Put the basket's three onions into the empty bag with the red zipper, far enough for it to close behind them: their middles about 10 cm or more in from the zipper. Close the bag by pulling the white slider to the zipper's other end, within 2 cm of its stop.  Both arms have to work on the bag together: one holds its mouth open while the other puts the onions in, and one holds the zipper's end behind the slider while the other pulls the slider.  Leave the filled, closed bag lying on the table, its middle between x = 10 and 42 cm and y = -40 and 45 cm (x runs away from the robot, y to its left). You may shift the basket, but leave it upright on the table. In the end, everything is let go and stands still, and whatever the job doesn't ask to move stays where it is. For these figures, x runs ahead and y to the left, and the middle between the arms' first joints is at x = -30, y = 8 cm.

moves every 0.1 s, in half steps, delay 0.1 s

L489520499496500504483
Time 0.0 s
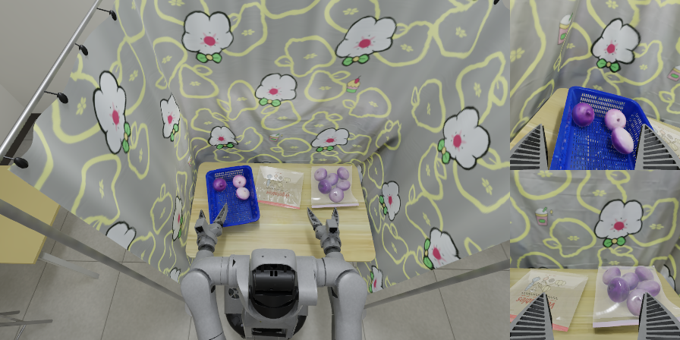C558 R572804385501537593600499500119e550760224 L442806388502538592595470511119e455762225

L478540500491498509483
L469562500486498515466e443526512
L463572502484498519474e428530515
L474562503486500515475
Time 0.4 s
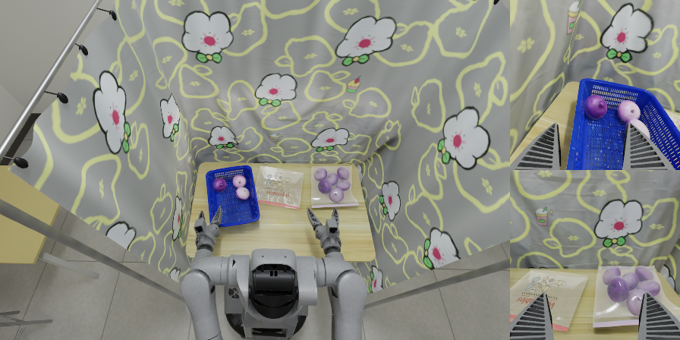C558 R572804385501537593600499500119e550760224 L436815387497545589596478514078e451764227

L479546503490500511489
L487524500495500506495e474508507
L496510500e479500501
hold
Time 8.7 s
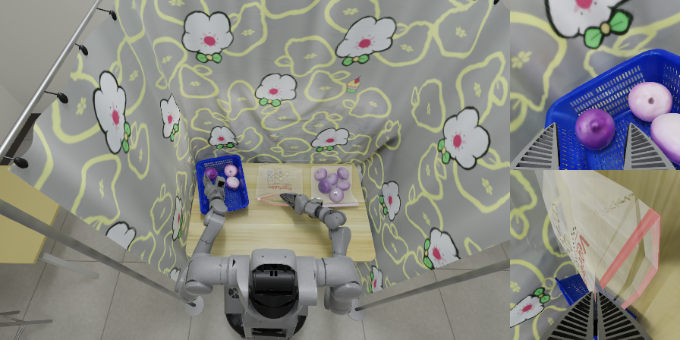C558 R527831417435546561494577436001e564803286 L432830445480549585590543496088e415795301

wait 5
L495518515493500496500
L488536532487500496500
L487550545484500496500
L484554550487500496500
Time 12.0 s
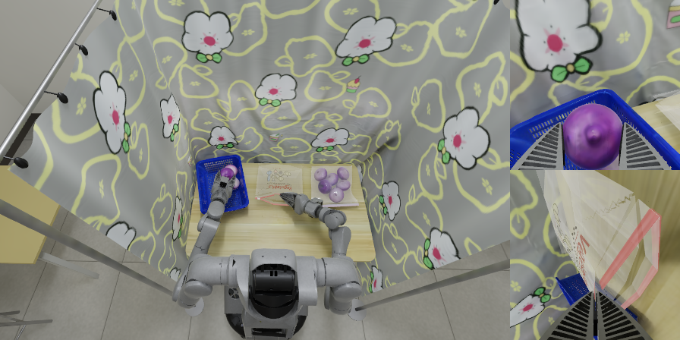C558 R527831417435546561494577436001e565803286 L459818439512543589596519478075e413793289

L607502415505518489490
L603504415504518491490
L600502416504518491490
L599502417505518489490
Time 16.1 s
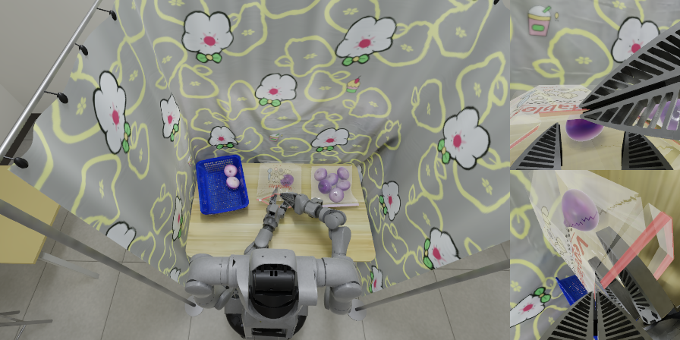C558 R527831417435546561494577436001e565803286 L533843427541510591591496459078e442803294

L463506399497510514484
L467508405493508510490
L461496421491506509488
L455484433490504511494
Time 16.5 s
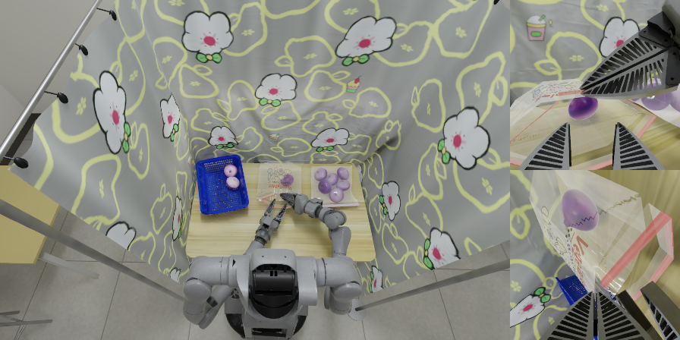C558 R527831417435546561494577436001e565803286 L525842409546515588589502454055e430798278

L437456464487500513500
L422434490483496516500
L412432510482494513508
L406444518483492512508
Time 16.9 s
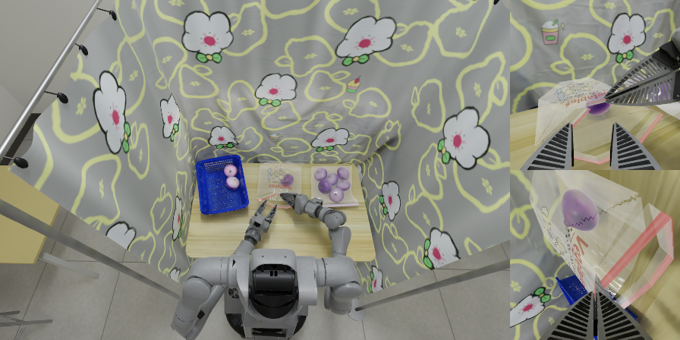C558 R527831417435546561494577436001e565803286 L510832406542527587589506455052e420792268

L406460527486488506517
L407472534487486500514
L404486541487486498520
L401490547489486499514
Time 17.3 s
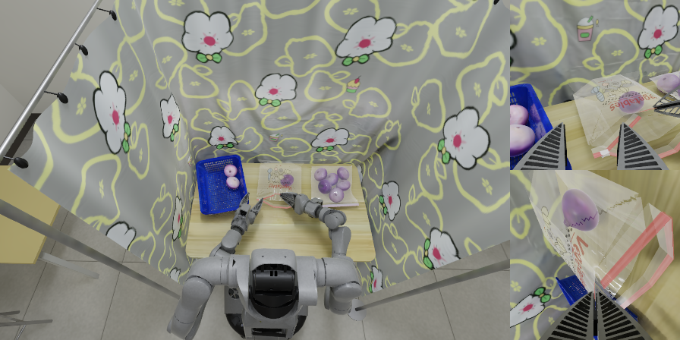C558 R527831417435546561494577436001e565803286 L490824413533537587593505463072e417789266

L399498550489484499513e517518520
L398502552489484499508e517520529
L395516553487486498500
L395530555487486498500
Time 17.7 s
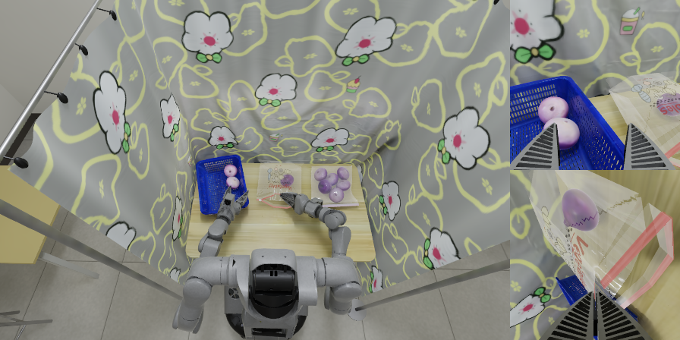C558 R527831417435546561494577436001e565803286 L468824423524544587596501473088e418792270

L421526541491488500500
L448520528494492499500
L476512513
L492506503
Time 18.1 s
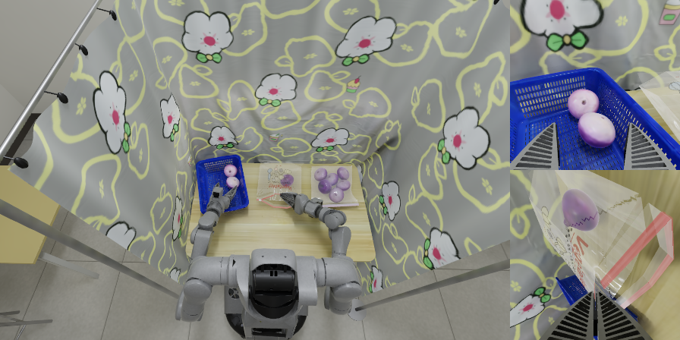C558 R527831417435546561494577436001e565803286 L453828431518548586598499480088e418794276

hold
L499504497
L499504497
L499504497
hold
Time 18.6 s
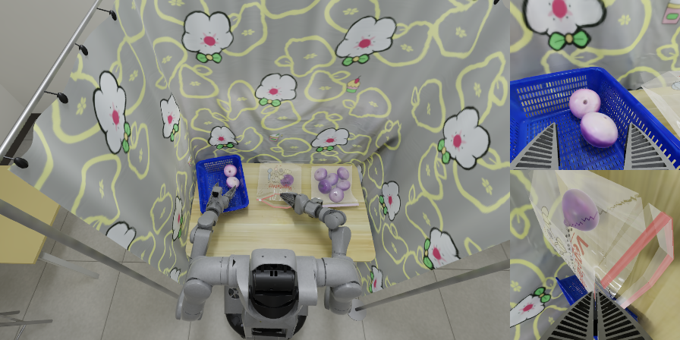C558 R527831417435546561494577436001e565803286 L452829431518548586598499480088e418794277

hold
hold
hold
hold
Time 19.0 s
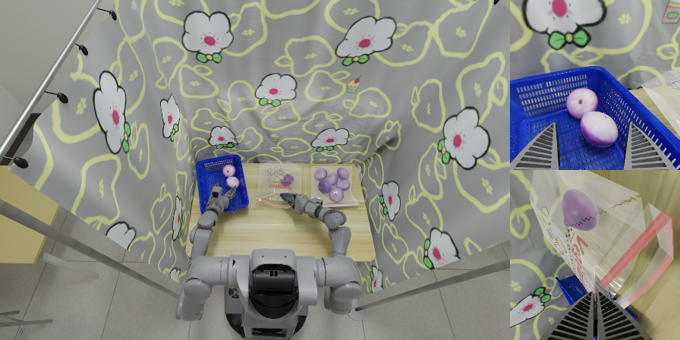C558 R527831417435546561494577436001e565803286 L452829431518549585598499480088e417794278

L504520515492506503500
L505540531485514504500
L505548547487514505500
L505552554491508504500
L506548550496504503500
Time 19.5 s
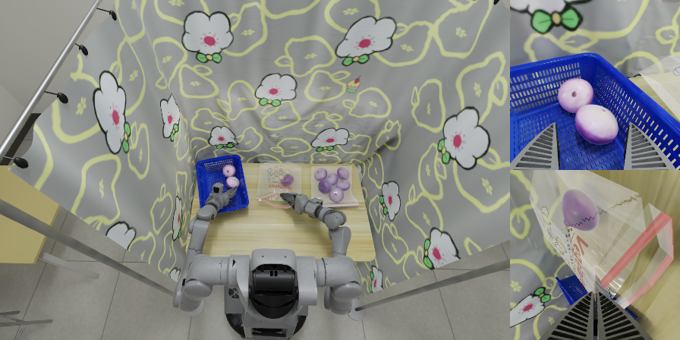C558 R527831417435546561494577436001e565803286 L454838436524557579596498472088e414794288

L502540550
L504532542
L503526535
L503512521502500501470
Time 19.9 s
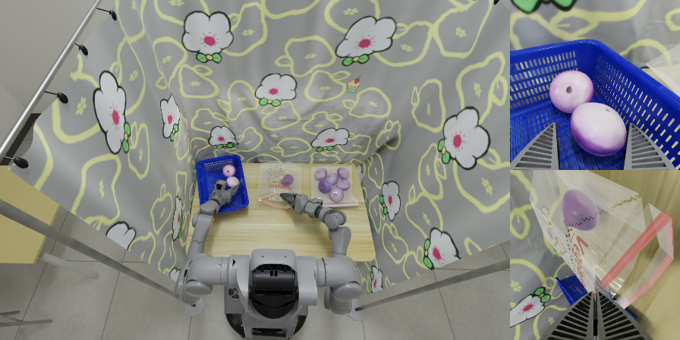C558 R527831417435546561494577436001e565803286 L456847444524558578596499471088e414794297

L499500511502500501470
L497496505502500501487
L498496504502500501491
L498498504502500501491
